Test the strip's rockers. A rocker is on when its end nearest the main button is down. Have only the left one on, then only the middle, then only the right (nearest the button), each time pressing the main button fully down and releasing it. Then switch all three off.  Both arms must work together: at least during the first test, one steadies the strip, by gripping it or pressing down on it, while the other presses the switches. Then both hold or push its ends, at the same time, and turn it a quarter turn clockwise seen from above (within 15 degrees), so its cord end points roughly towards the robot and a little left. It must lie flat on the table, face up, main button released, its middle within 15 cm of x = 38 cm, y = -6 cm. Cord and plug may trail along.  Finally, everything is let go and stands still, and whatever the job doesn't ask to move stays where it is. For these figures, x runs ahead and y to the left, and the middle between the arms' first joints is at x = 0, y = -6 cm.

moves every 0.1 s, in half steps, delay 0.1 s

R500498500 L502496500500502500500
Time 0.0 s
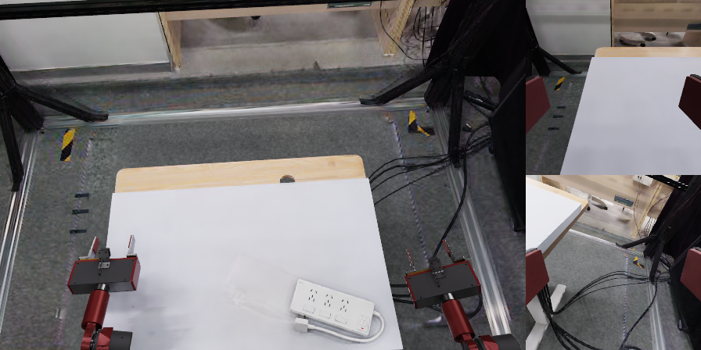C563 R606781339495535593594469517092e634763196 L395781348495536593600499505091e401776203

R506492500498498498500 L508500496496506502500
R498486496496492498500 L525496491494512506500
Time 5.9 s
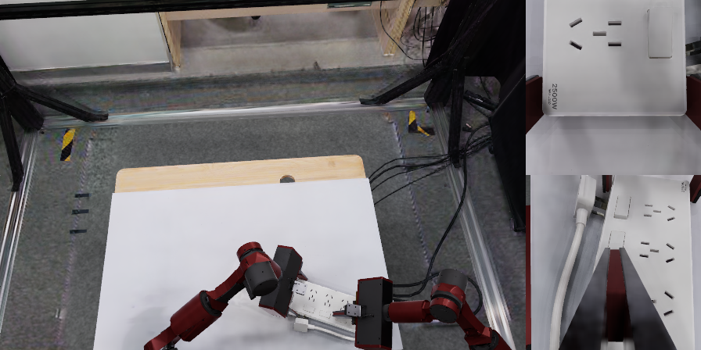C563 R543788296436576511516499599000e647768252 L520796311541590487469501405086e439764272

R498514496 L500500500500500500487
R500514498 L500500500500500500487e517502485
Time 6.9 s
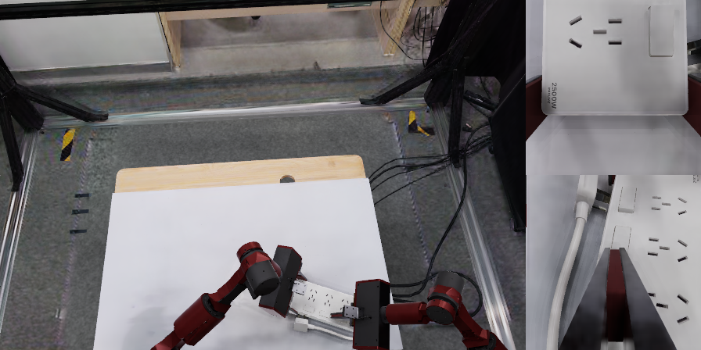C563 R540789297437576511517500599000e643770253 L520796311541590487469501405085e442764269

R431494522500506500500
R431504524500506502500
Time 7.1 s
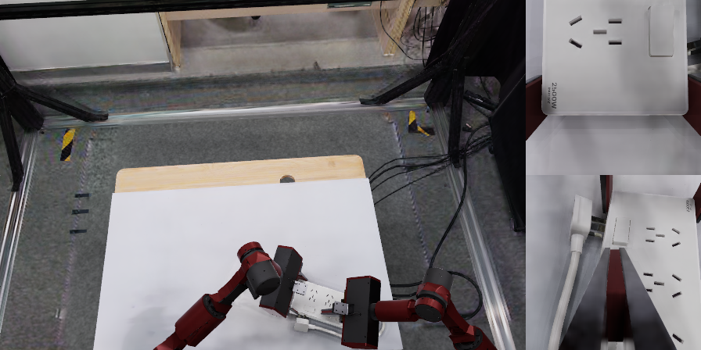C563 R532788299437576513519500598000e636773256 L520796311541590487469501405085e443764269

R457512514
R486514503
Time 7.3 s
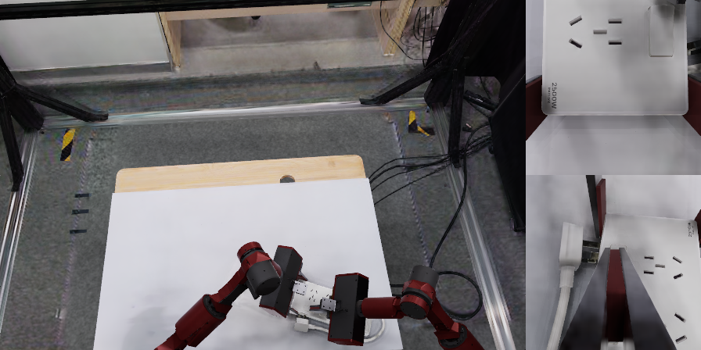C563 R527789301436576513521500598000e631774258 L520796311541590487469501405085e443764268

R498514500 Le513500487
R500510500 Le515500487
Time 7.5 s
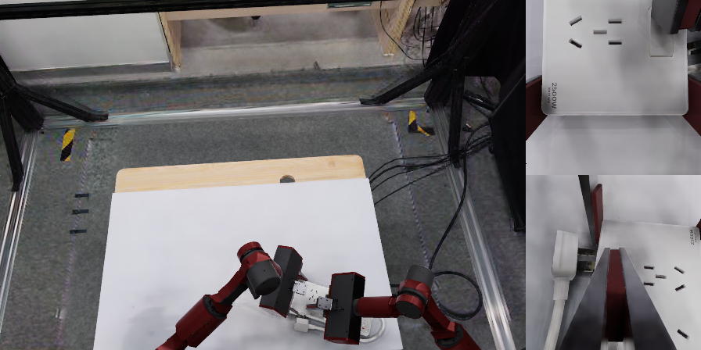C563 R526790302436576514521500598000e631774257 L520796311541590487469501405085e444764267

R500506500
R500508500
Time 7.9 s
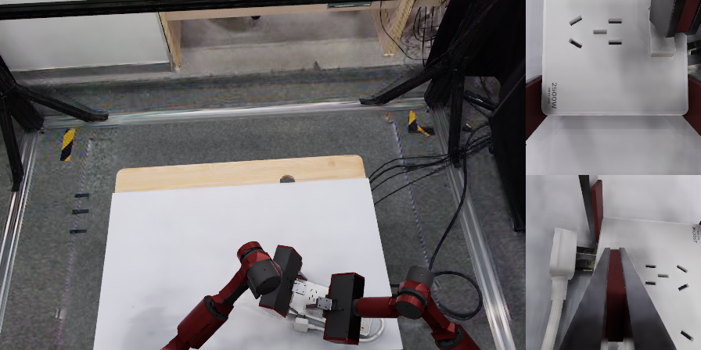C563 R527790301436576513521500598000e631774257 L520796311541590487469501405085e445764267

R533480492500498498500
R557484483500494500500
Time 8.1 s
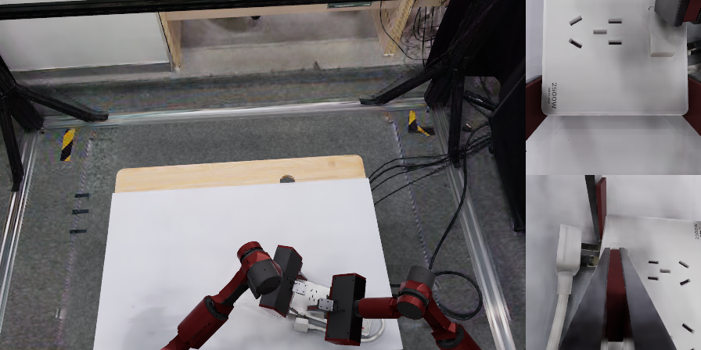C563 R531788300437576512519500598000e635773257 L520796311541590487469501405085e445764267

R573494480500494500500
R583500479500494498500 Le511500491
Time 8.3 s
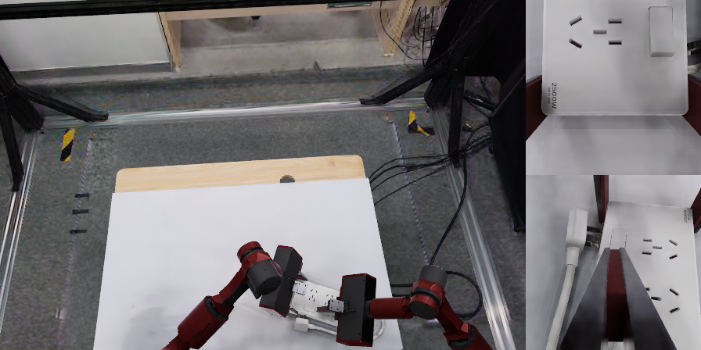C563 R537787298436576511518500598000e641771254 L520796311541590487469501405085e445764266

R585502477500492498500 Le511500489
R585502477500492500500
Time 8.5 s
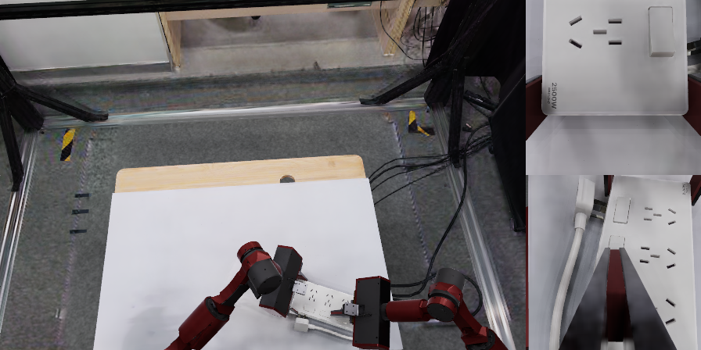C563 R549787295436576509513500599000e653766249 L520796311541590487469501405085e446764266

R577506480
R567510482498498500500
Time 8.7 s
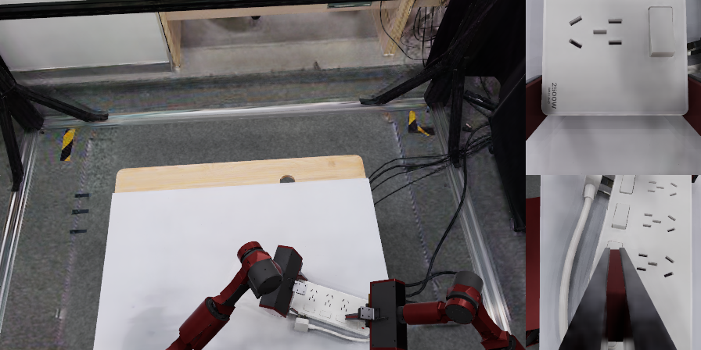C563 R555788294436576508512500599000e659762245 L520796311541590487469501405085e446764266

R537508488
R510502497
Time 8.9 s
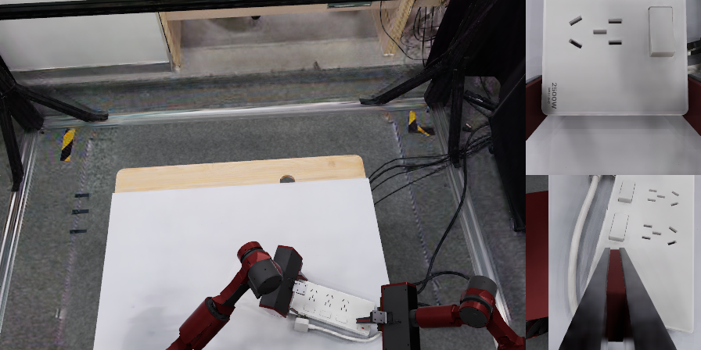C563 R559789292436576507512500599000e663759241 L520796311541590487469501405085e446764266

R500500500
hold
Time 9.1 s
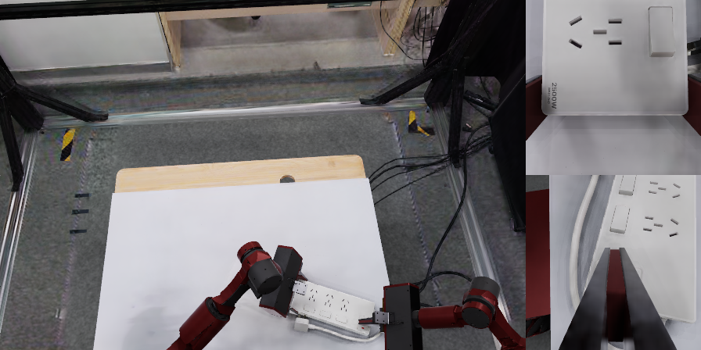C563 R559788292436576507512500599000e664759241 L520796311541590487469501405085e446764266

R502508502
R504516502
R502514500
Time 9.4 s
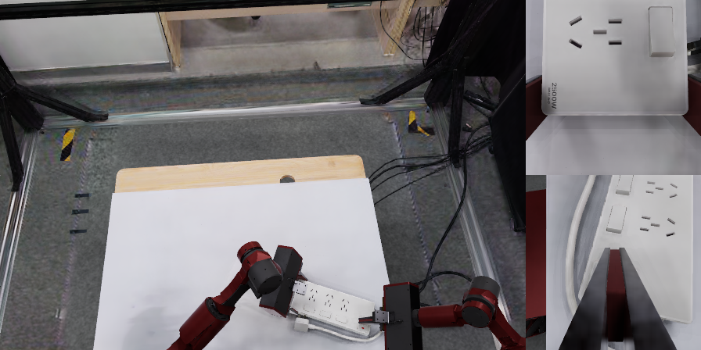C563 R559790293435576507511500599000e664759240 L520796311541590487469501405085e446764266

R500508500
R500506500
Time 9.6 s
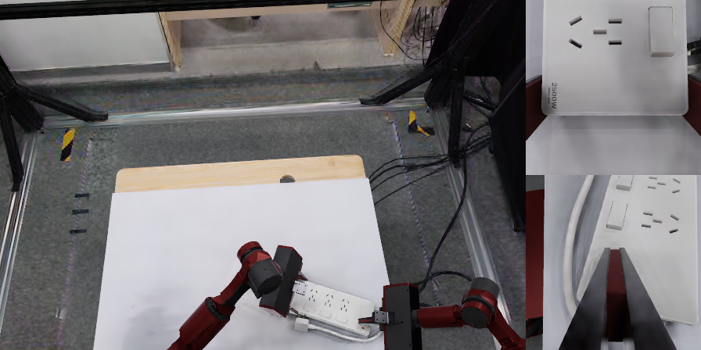C563 R559790293435576508512500599000e664759240 L520796311541590487469501405085e447764266

R500508500
R498494502
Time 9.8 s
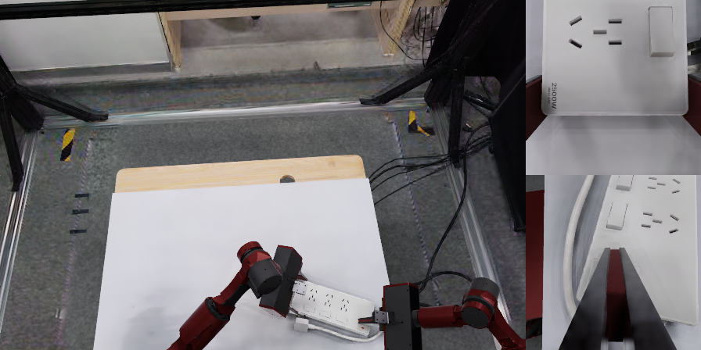C563 R559790293435575508512500599000e664759240 L520796311541590487469501405085e447764266

R494482502
R463482512502502498500
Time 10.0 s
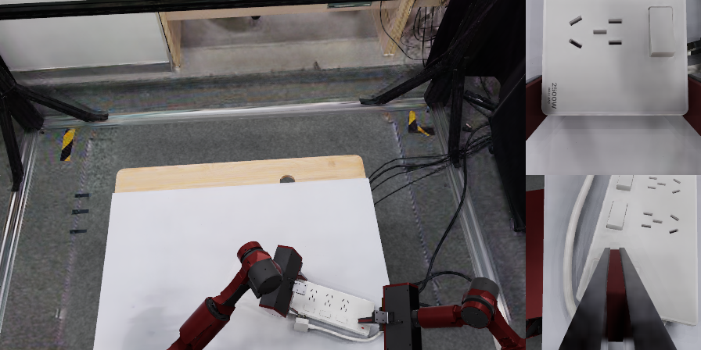C563 R558789293436576508512500599000e661761242 L520796311541590487469501405085e447764266

R433486520502504500500
R412490525500506502500
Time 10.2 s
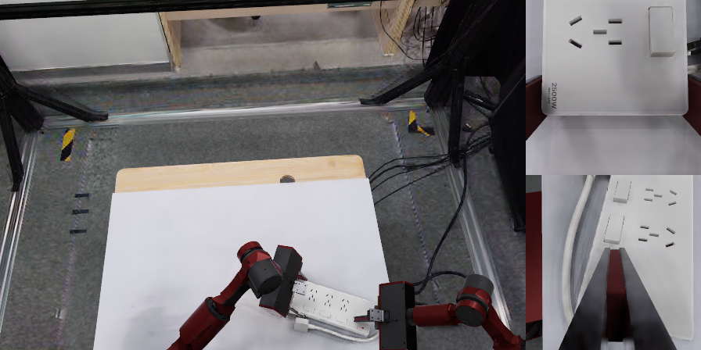C563 R552788295436576509513500599000e656764246 L520796311541590487469501405085e447764266

R404496527500508500500
R400496529502508500500
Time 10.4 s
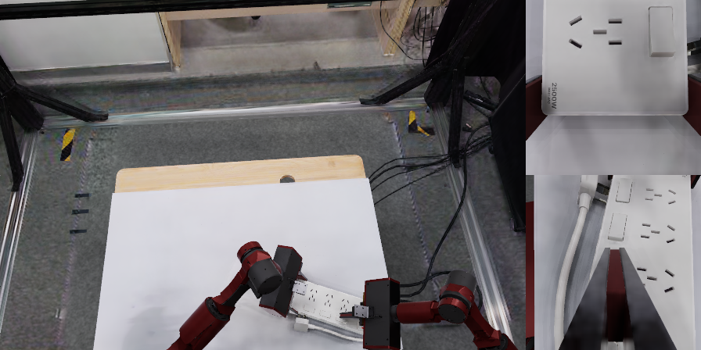C563 R542788297436576511517500599000e646769252 L520796311541590487469501405085e447764265

R400496529502508500500
R415502523
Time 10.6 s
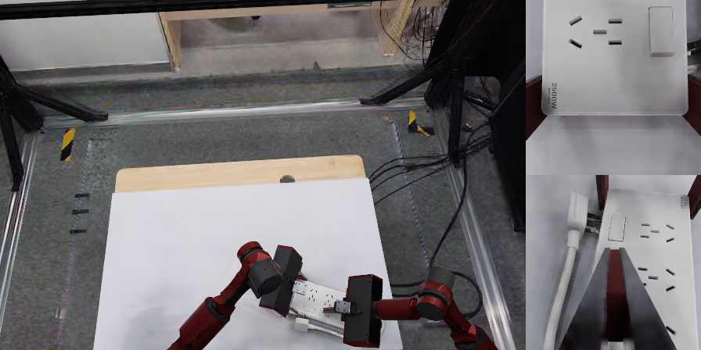C563 R529788301437576513520499598000e632774257 L520796311541590487469501405085e447764265

R429506518500502502500
R459510510
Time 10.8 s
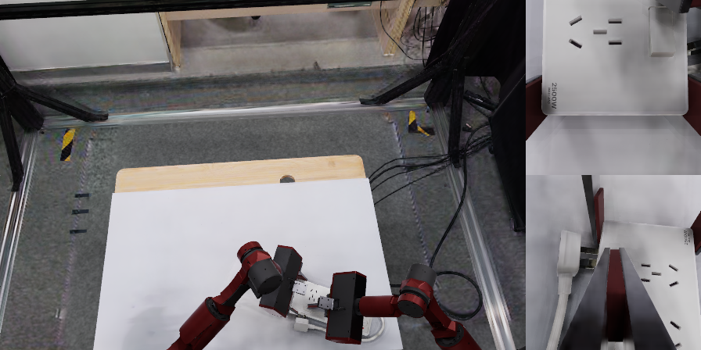C563 R524789302437577514521500598000e628775259 L520796311541590487469501405085e447764265

R486514503
R498514502
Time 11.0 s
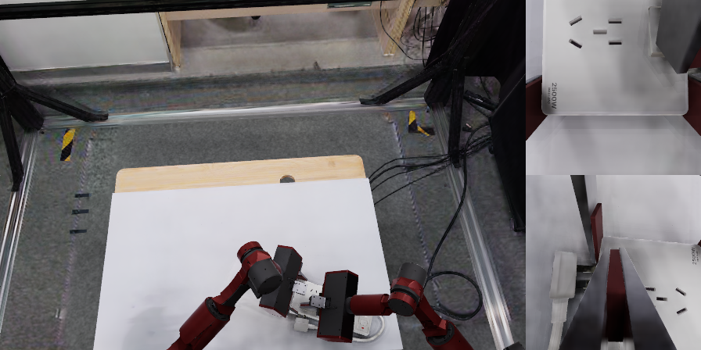C563 R522790303436576514521500598000e626775259 L520796311541590487469501405085e447764265

R500508500
R500508500
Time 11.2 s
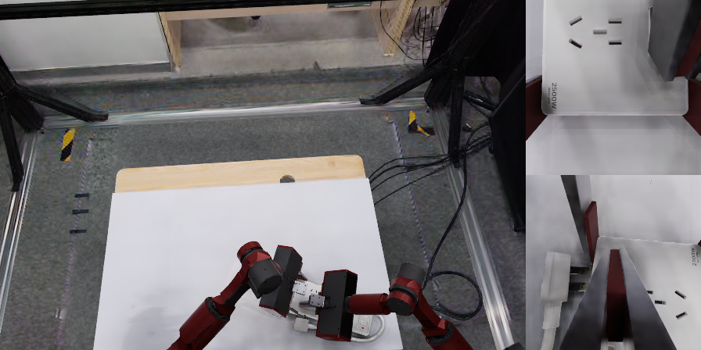C563 R522790303436576514521500598000e626775259 L520796311541590487469501405085e447764265

R498506500
R502492498
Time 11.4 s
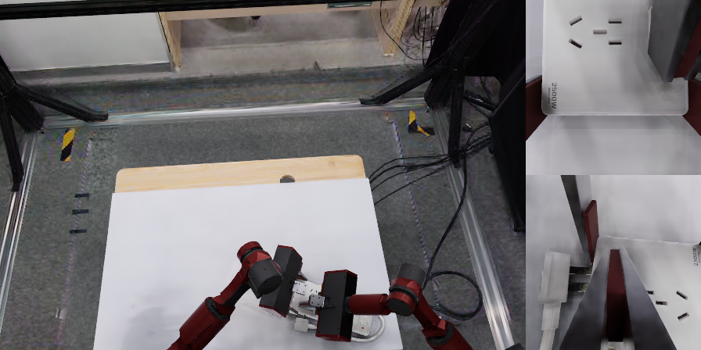C563 R522790303436575514521500598000e626775259 L520796311541590487469501405085e447764265

R506480498
R533480490
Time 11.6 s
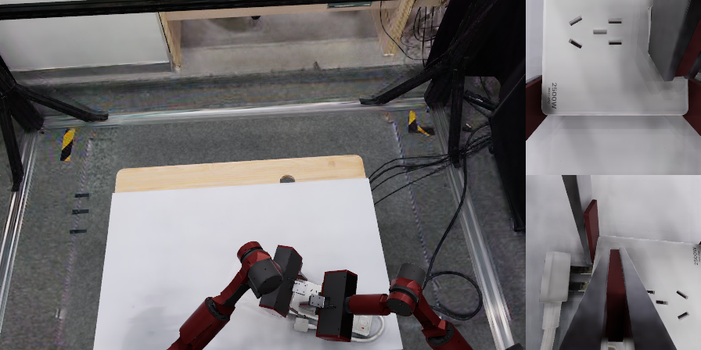C563 R523790302437576513521500598000e627775259 L520796311541590487469501405085e447764265

R557484481
R565498480500496500500
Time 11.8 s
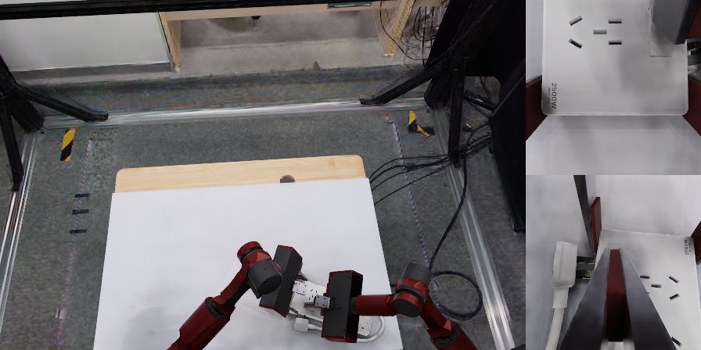C563 R530787300436576513520500598000e633774256 L520796311541590487469501405085e447764265

R565510478500492500500
R539516486
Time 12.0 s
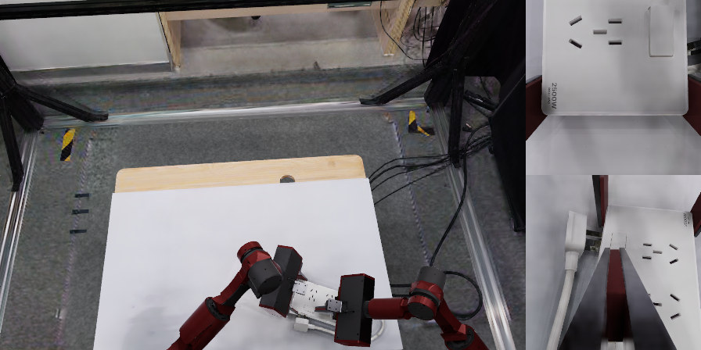C563 R536789298436576512518500598000e639772253 L520796311541590487469501405085e447764265

R512518497
R502512500
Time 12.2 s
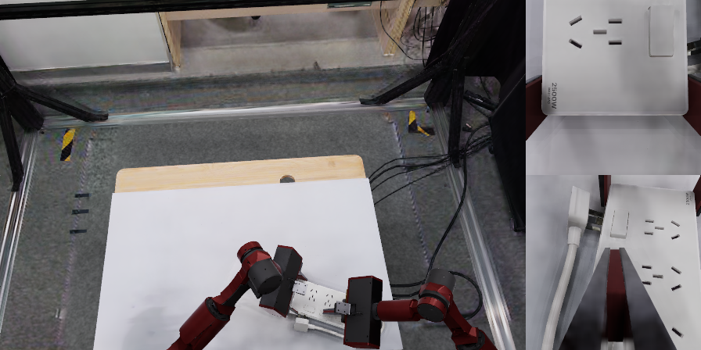C563 R537790298436576512517500598000e641771252 L520796311541590487469501405085e447764265

R502510500
R500508500
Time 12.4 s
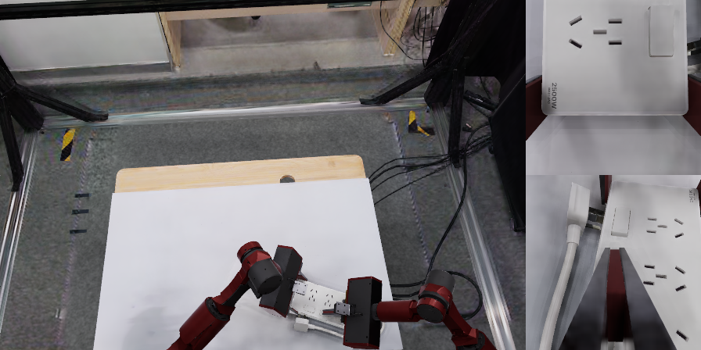C563 R537790298436576512517500598000e641771251 L520796311541590487469501405085e447764265

R500506500
R504494500
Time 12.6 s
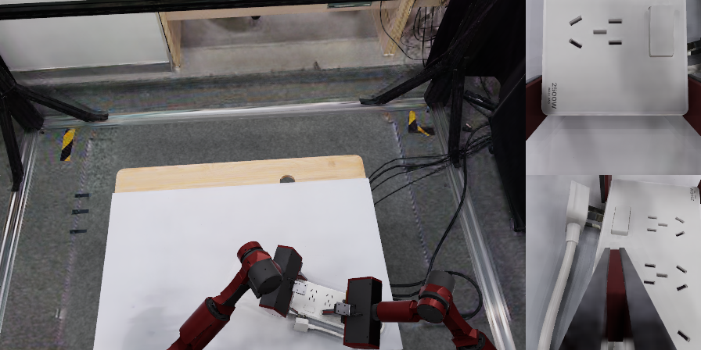C563 R537790298435575512517500598000e641771251 L520796311541590487469501405085e447764265

R500500500500500500500
R500500500
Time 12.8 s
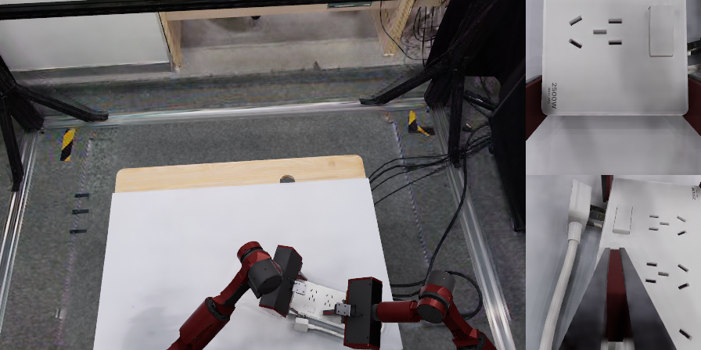C563 R537790298435576511517500599000e642771251 L520796311541590487469501405085e447764265

hold
hold
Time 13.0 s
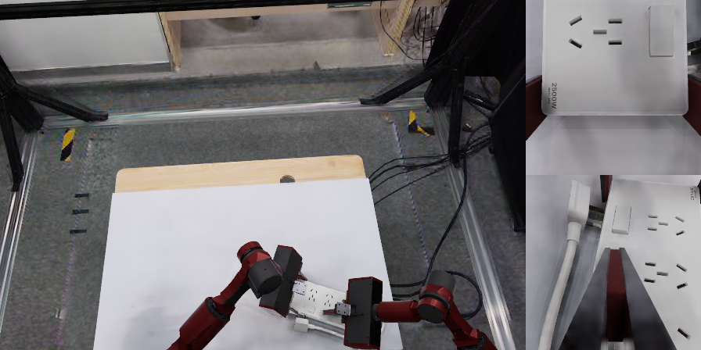C563 R537790298435575512517500598000e642771251 L520796311541590487469501405085e447764265

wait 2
R502494498500500496500
R504490498
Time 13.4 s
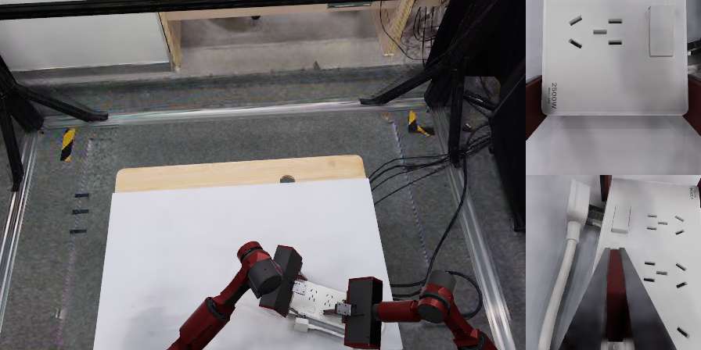C563 R538790297436576511517500599000e642771251 L520796311541590487469501405085e447764265

R528486494500498498500
R553486487498496500500
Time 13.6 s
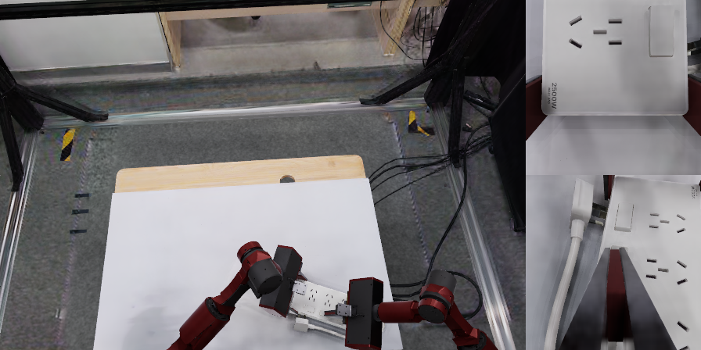C563 R540788297437577511517500599000e644770251 L520796311541590487469501405085e447764265

R569494484498494500500
R577500480500494498500
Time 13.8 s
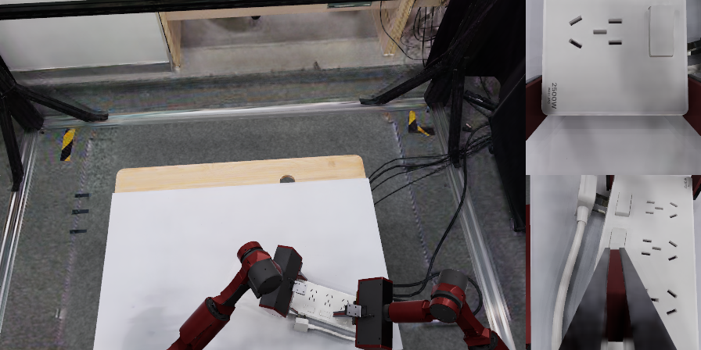C563 R549787295436577509513500599000e653766248 L520796311541590487469501405085e447764265

R573506482500496498500
R565510484
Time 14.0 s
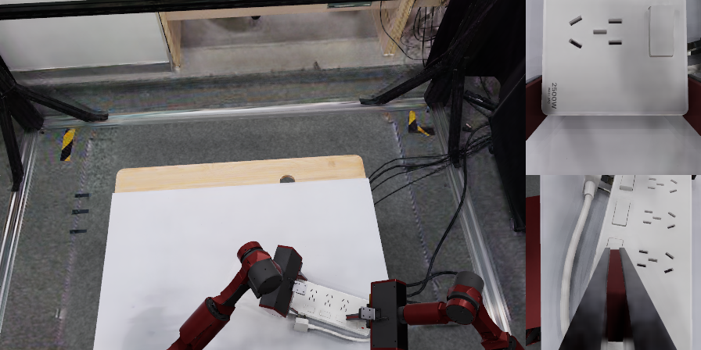C563 R557788293436577508512499599000e660762243 L520796311541590487469501405085e447764265

R537506490
R510502497
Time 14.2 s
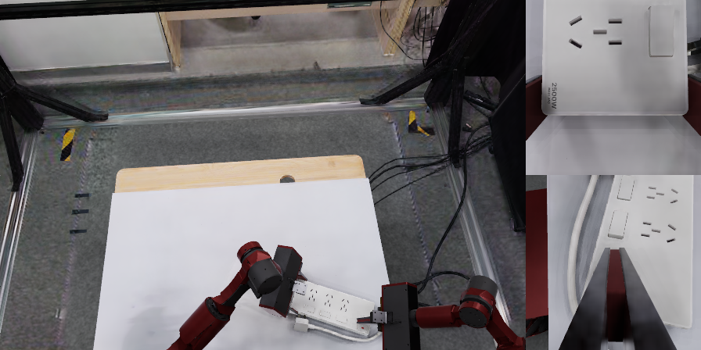C563 R560789292437577508512500599000e663760241 L520796311541590487469501405085e447764265

hold
hold
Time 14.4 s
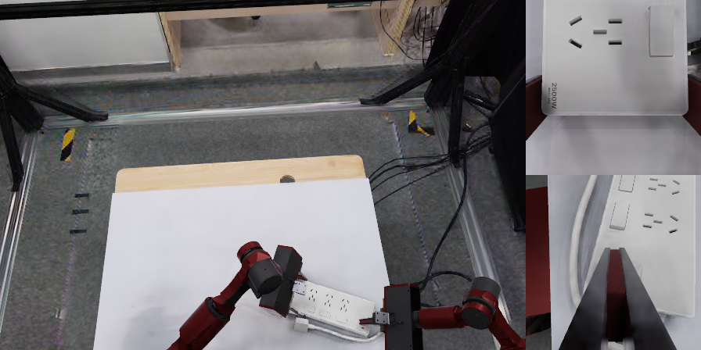C563 R560789292437577508512500599000e663760241 L520796311541590487469501405085e447764265

R500508502
R500516502
R500514500
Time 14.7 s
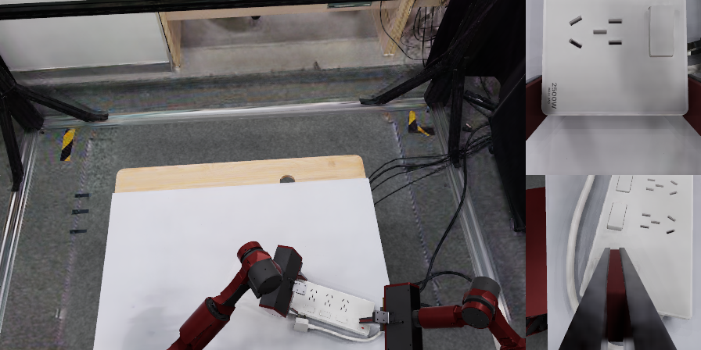C563 R560790293437577508512499599000e663760240 L520796311541590487469501405085e447764265

R500510500
R500506500
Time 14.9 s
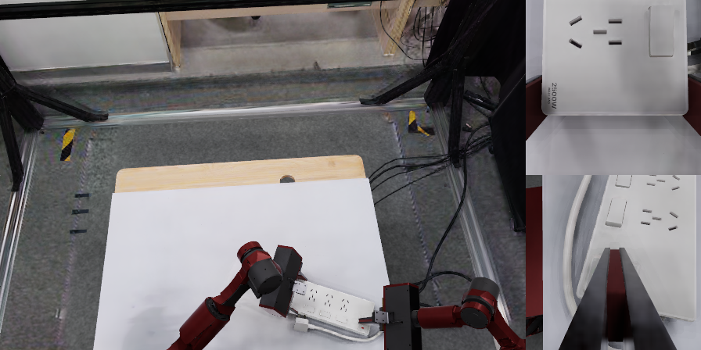C563 R560790293436577508512500599000e663760240 L520796311541590487469501405085e447764265

R500508500
R498496502
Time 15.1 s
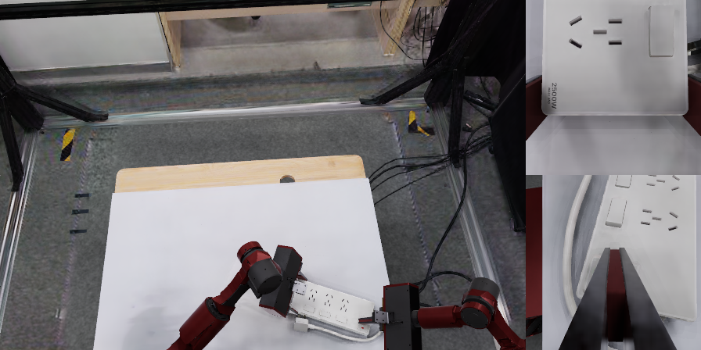C563 R560790293436577508512499599000e663760240 L520796311541590487469501405085e447764265

R494482502
R463480510
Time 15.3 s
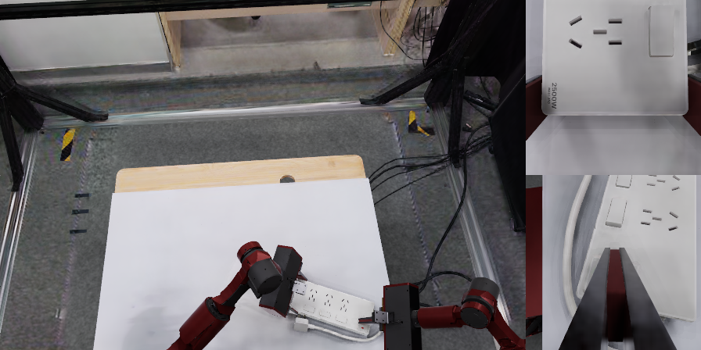C563 R560790292437577508512500599000e661761241 L520796311541590487469501405085e447764265

R433484518500504500500
R415490523500506502500
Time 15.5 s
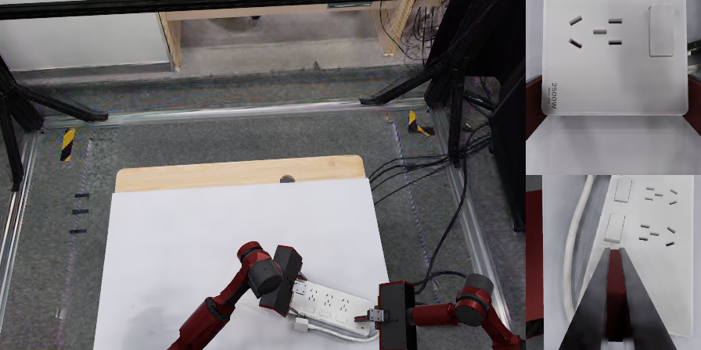C563 R553788294437577509514500599000e655765246 L520796311541590487469501405085e447764265

R406498527502508502500
R415502523502508500500
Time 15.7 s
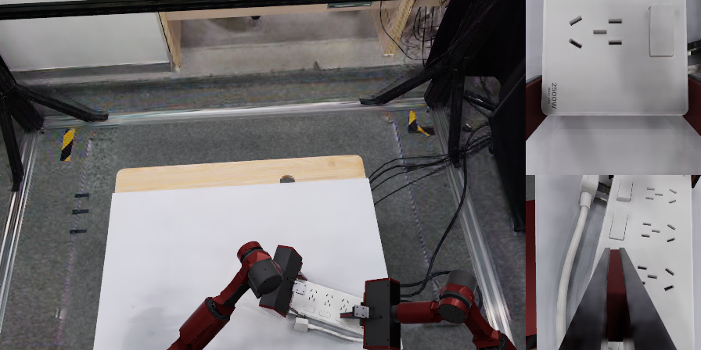C563 R540788298437577511517500598000e643770252 L520796311541590487469501405085e447764265

R425504518500506500500
R455510510
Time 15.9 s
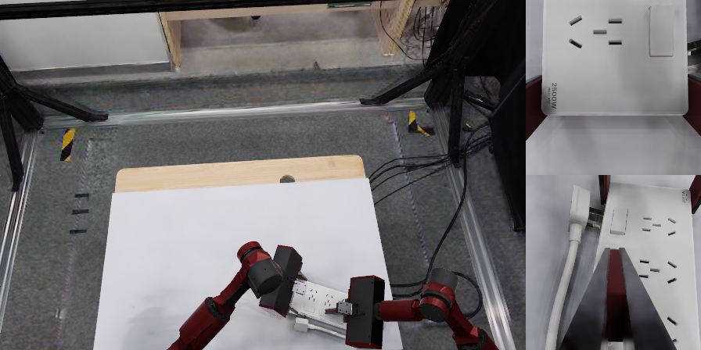C563 R535788299437577513519500598000e638772254 L520796311541590487469501405085e447764265

R486514503
R498514500
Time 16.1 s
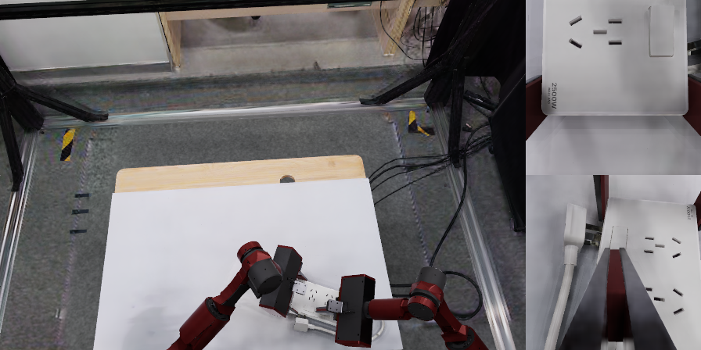C563 R532790300437577513520500598000e635773254 L520796311541590487469501405085e447764265

R500510500
R500508500
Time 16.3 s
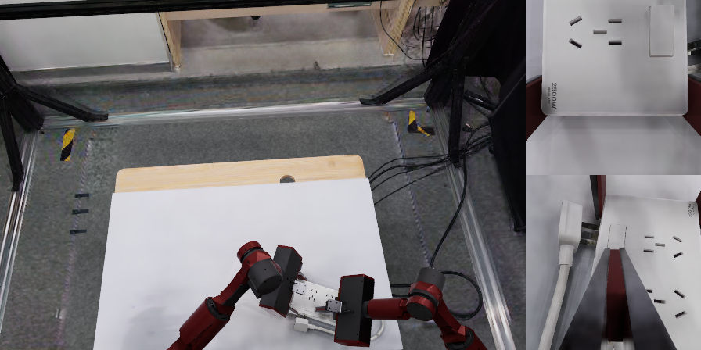C563 R532790300437576513520500598000e635773254 L520796311541590487469501405085e447764265

R500506500
R504494500
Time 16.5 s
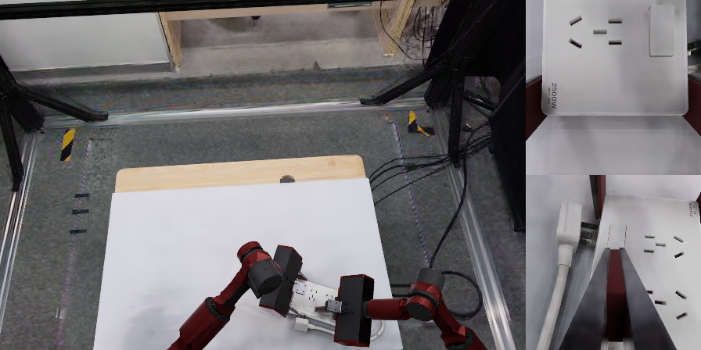C563 R532790300437576513520500598000e635773254 L520796311541590487469501405085e447764265

R506480498
R531480488500496500500
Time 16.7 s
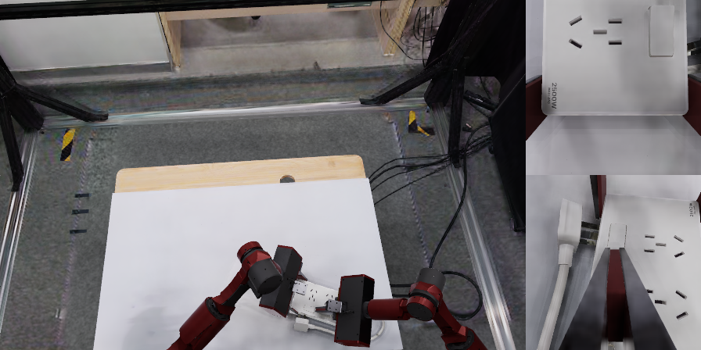C563 R533790299437577512519500598000e637773254 L520796311541590487469501405085e447764265

R557484479500494500500
R567498480500494500500
